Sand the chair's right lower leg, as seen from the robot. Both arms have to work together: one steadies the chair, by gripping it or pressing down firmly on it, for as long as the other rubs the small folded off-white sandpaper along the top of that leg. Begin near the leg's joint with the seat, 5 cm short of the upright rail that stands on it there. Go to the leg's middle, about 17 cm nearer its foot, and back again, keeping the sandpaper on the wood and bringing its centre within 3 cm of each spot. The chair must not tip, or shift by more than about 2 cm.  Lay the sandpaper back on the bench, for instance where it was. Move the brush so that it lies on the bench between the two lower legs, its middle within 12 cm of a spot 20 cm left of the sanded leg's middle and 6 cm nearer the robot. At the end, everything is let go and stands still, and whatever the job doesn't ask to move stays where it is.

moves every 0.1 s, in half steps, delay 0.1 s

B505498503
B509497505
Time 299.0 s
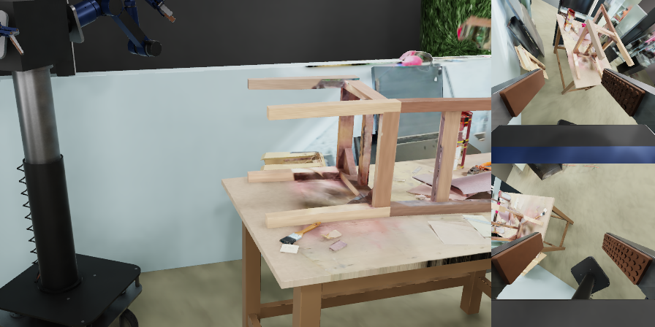C521 R337566626554583487424541449076 L426554856573563474499463407076 E500537

B514495507
B517494508
B519493509
B519493510
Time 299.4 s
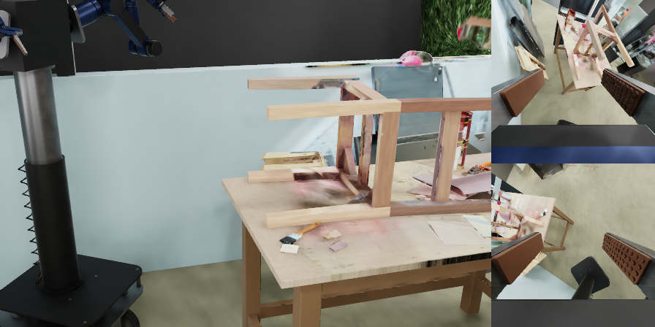C521 R341566625554583487425541448076 L428554855574563475500463407076 E500537

B519493510
B519493510
B519493510
B519493509
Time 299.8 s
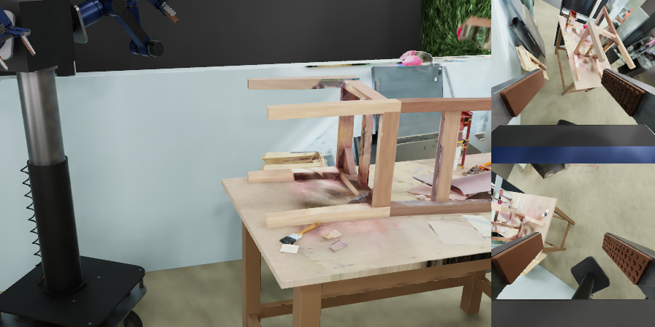C521 R348566622555583488426541447076 L430554854574563476501463407076 E500537

B519493509
B518493509
B518493509
B518493509
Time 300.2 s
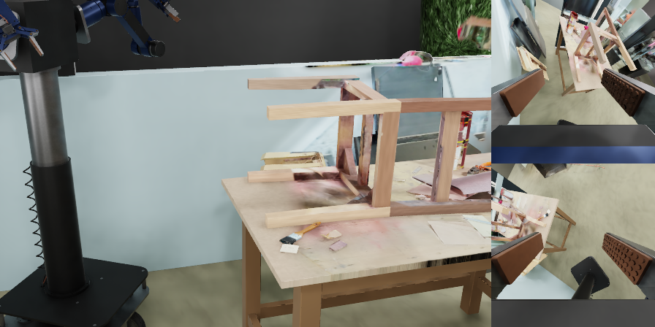C521 R354566620555583489427541446076 L433554853575563477503463407076 E500537

B519493510
B519493510
B519493510
B519493510
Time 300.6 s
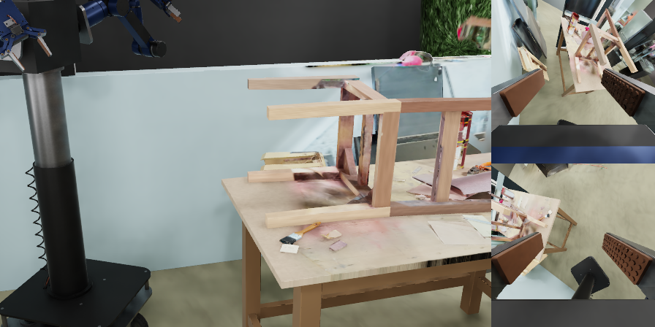C521 R361566618555583490428541444076 L435554853575563479505463407076 E500537

B518493509
B518493509
B518493509
B519493510
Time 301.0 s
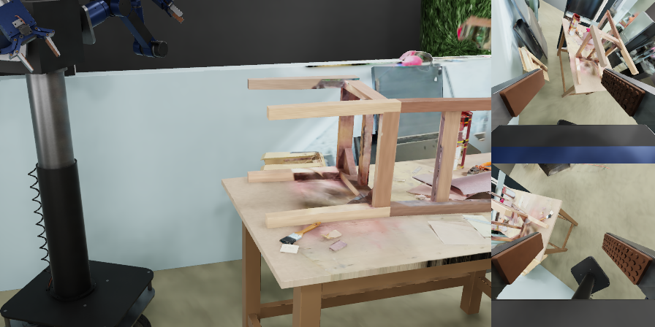C521 R368566616555583491429541443076 L437554852575563480506463407076 E500537

B519493510
B519493510
B519493510
B519493509
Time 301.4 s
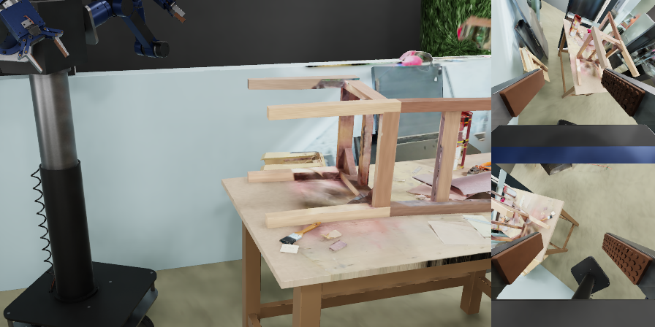C521 R374566614555583492430541442076 L440554851576563481508463408076 E500537

B518493509
B518493510
B518493510
B518493510
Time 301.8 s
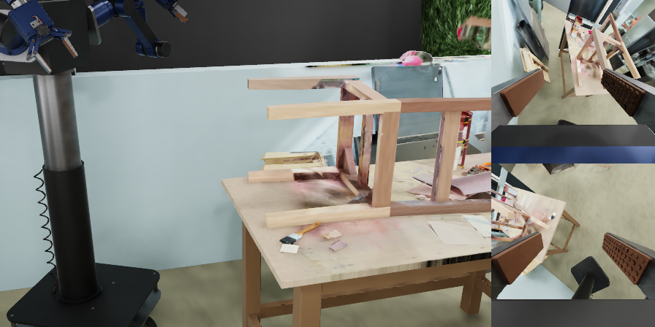C521 R381566612555583493431541440076 L442554850576563483510463408076 E500537

B519493509
B519492509
B519492509
B519492510
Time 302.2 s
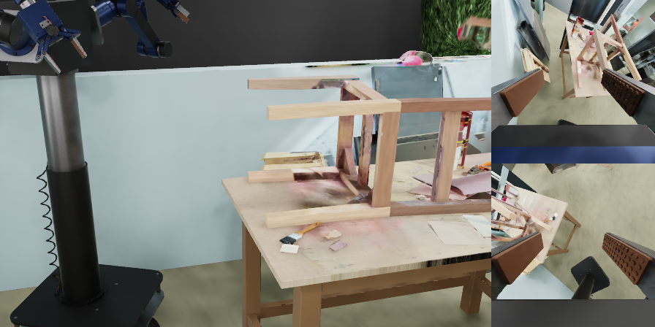C521 R388566610556583494432541439076 L445554850576563484511463408076 E500537

B519493510
B518493510
B518493510
B518493509
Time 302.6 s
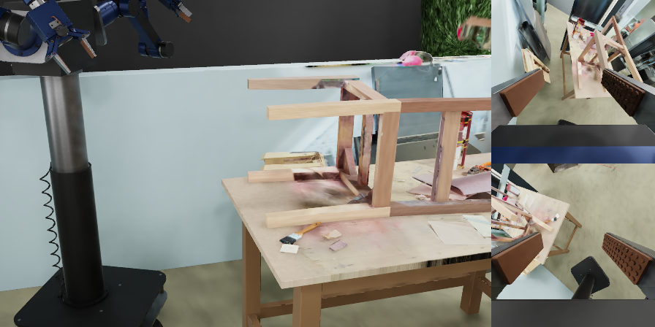C521 R395566609556583495433541438076 L447554849577563485513463408076 E500537

B518493509
B519493509
B519493509
B519493510
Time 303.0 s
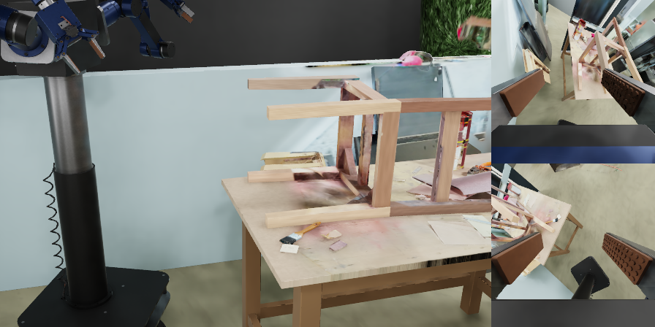C521 R401566607556583496434541437076 L449554849577563487515463408076 E500537

B519493510
B518493510
B518493510
B518493509
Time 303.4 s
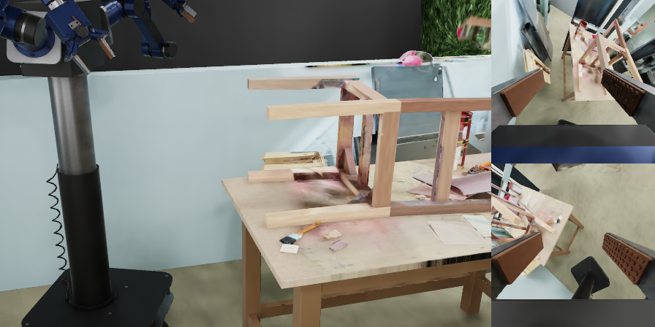C521 R408566606556583497436541436076 L452554848577563488516463409076 E500537

B518493509
B519493509
B519493510
B519492510
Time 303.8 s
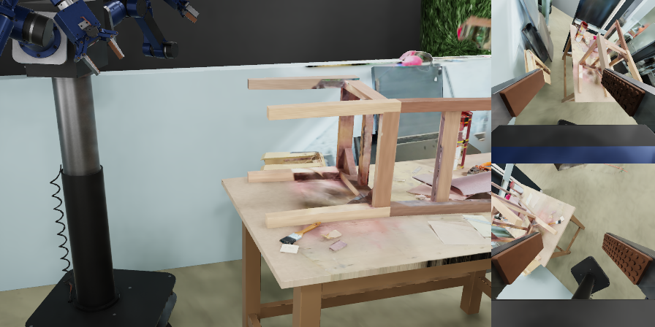C521 R415566605556583498437541434076 L454554848577563490518463409076 E500537

B518492510
B518492510
B518493509
B518493509
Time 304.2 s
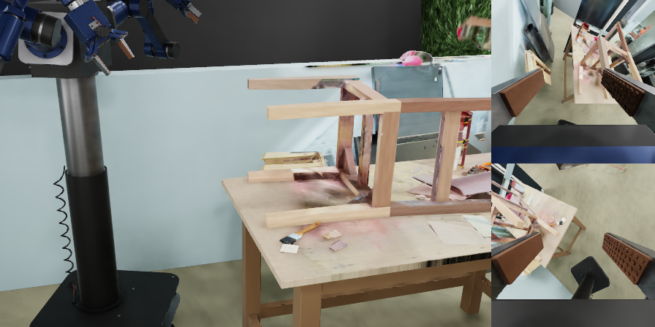C521 R422566604556583499438541433076 L457554847577563491520463409076 E500537

B519493509
B519493509
B519493510
B518493510
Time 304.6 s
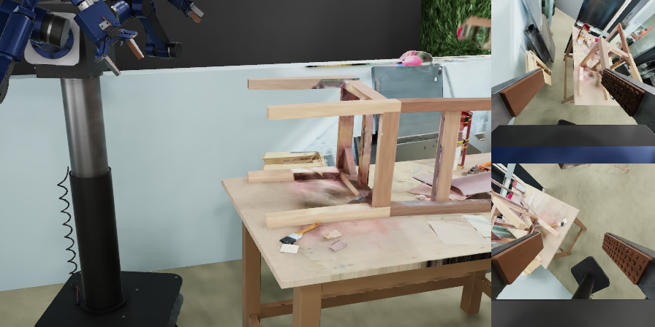C521 R429566603556583500439541432076 L459554847578563492521463410076 E500537

B518493510
B518493510
B518493509
B518492509
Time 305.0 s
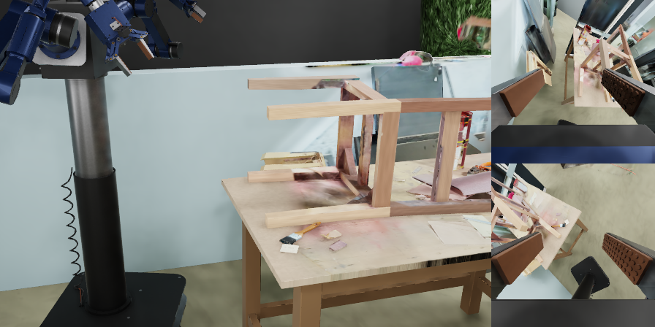C521 R436566602556583501440541431076 L462554847578563494523463410076 E500537

B518492509
B518492510
B519493510
B519493510
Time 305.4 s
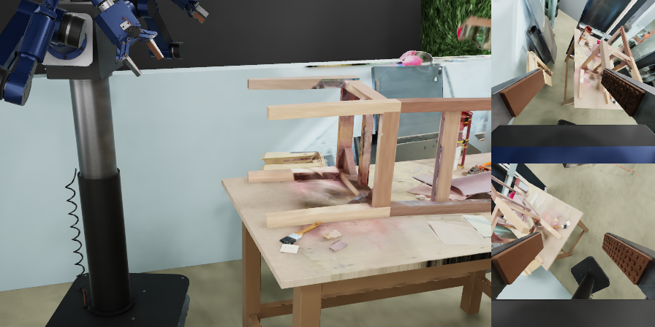C521 R442566601556583502442541430076 L464554846578563495525463411076 E500537

B519493510
B518493509
B518493509
B518493509
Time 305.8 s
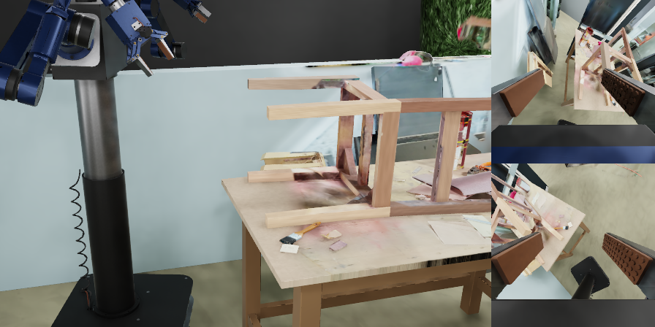C521 R450566601556583503443541429076 L467554846578563497526463411076 E500537

B518493509
B518493510
B518493510
B518493510
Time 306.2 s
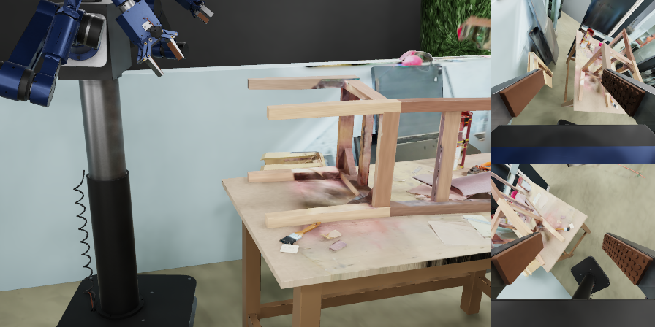C521 R456566600556583504444541428076 L469554846578563498528463412076 E500537

B518493510
B519492509
B519493509
B519493509
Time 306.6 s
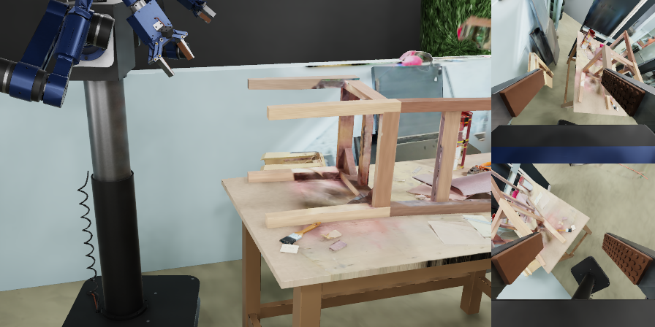C521 R463566600556583505446541427076 L472554846578563500529463412076 E500537

B518493510
B518493510
B518493510
B518493510
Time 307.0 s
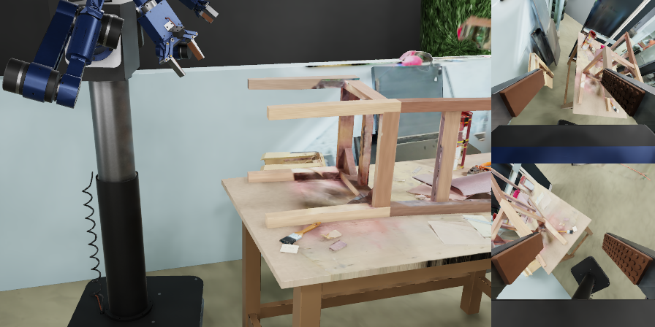C521 R470566600556583506447541426076 L474554846578563501531463413076 E500537

B519493509
B519494509
B519494510
B519494510
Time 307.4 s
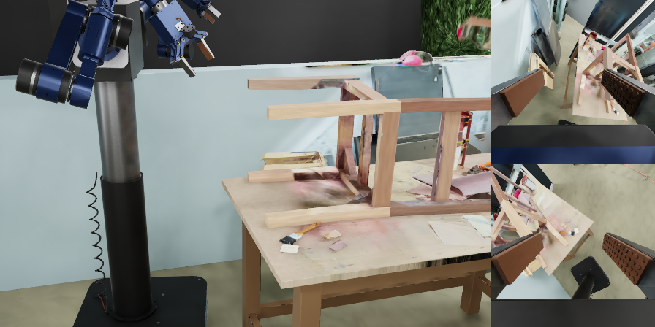C521 R477566599555583507448541425076 L477554846578563502533463413076 E500537

B519494510
B519494509
B519495509
B519495509
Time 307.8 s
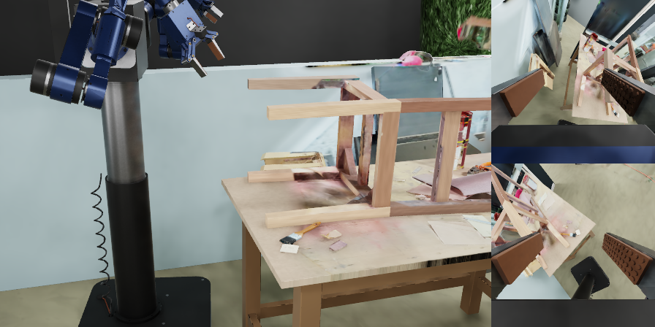C521 R484566599555583508450541424076 L479554845578563504534463414076 E500537

B519495509
B519495510
B519495510
B519495510
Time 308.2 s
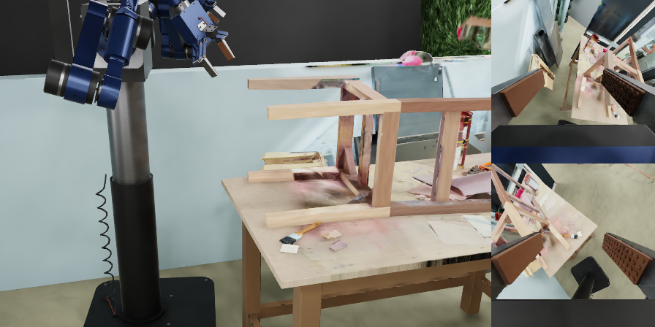C521 R491566599555583509451541423076 L481554845578563505536463414076 E500537

B519495510
B519495509
B519495509
B519495509
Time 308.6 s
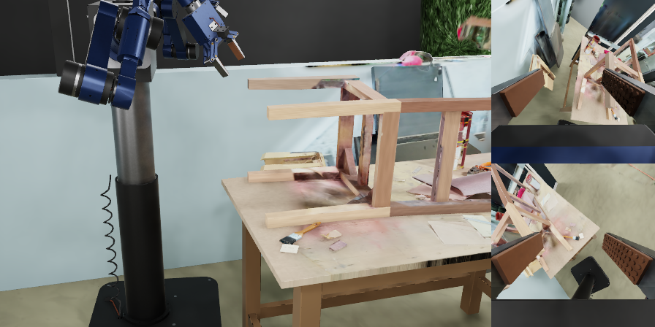C521 R498566600555583510452541422076 L484554846578563507537463415076 E500537

B519494510
B519494510
B519494510
B514496507
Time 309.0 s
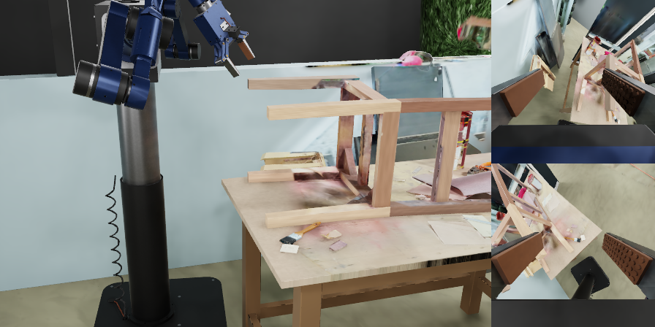C521 R505566600555583511454541421076 L486554846578563508539463416076 E500537

B510498504
B505500502
hold
hold
